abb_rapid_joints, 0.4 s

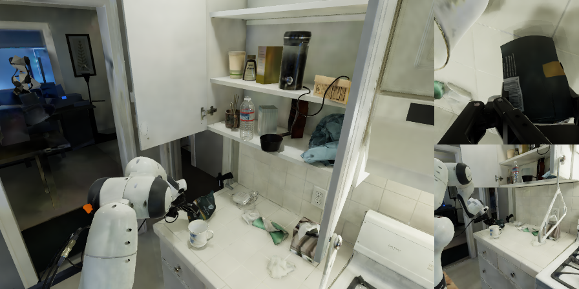R joints 37 35 0 -97 -53 136 71, 636 359 71, 52 -29 -80, 0 94 -34, 59. Camera -82 -394 895, 70 59 -39, 64 -77 0
MoveAbsJ [36.6,35.2,0.5,-97.3,-53.5,135.5,70.9], vmax, fine, tool0;
g_MoveTo 58.5;

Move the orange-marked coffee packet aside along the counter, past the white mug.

MoveAbsJ [36.7,35.1,0.5,-97.6,-53.7,135.6,71.2], vmax, fine, tool0;
g_MoveTo 88.6;
